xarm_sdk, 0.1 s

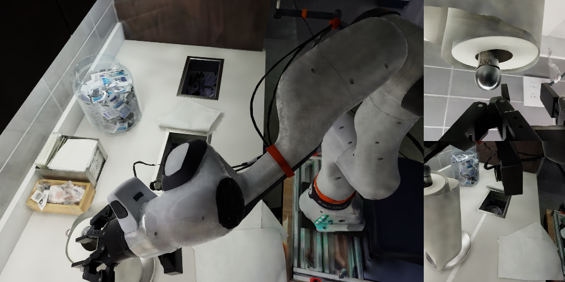R 565 382 342, 79 18 -59, -27 96 -7, 42. Camera 290 490 917, 11 -58 -81, -98 -19 0
arm.set_servo_cartesian([565.5, 382.0, 342.3, -173.6, 53.8, -159.0])
arm.set_gripper_position(409)

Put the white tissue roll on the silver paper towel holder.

arm.set_servo_cartesian([564.6, 381.1, 345.0, -173.4, 53.7, -159.3])
arm.set_gripper_position(469)
